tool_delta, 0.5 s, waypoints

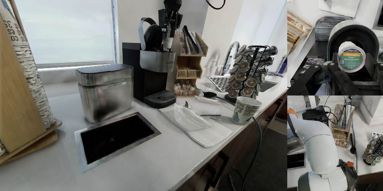R 114 -32 603, -1 100 4, -76 1 -65, 50. Camera 329, 2 42 91, 100 -4 0

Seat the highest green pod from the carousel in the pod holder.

R493514504499498497461
